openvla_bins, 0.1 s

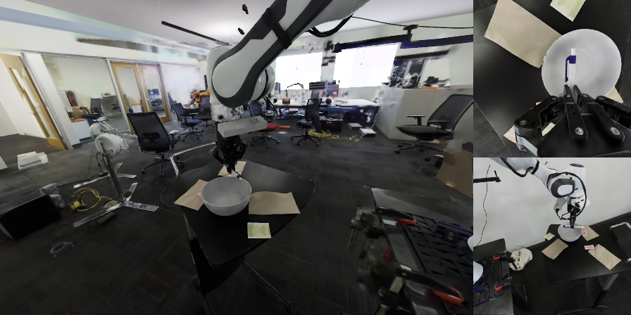R -19 38 570, 7 91 41, -87 25 -42, 9. Camera 401, -5 -91 -42

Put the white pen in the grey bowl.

127 132 126 128 128 128 0
